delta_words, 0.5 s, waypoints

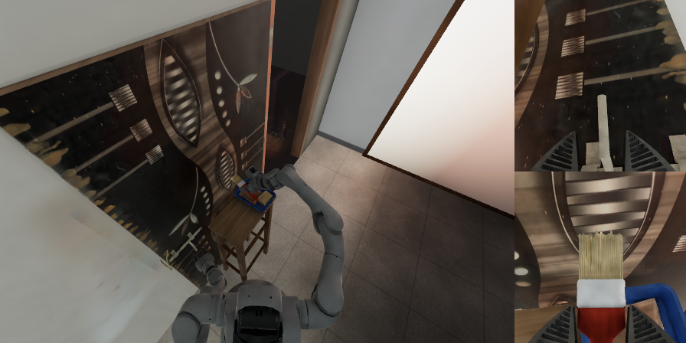R -64 1010 692, -48 78 40, 66 2 75, 51. L -348 1308 395, -52 62 59, -75 0 -66, 46. Camera 906, 1 78 62, 100 -1 0

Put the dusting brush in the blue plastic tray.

R right 34 down 96 tipnear 10 cw 5 tipright 13 close 12 L right 0 tipaway 0 open 1
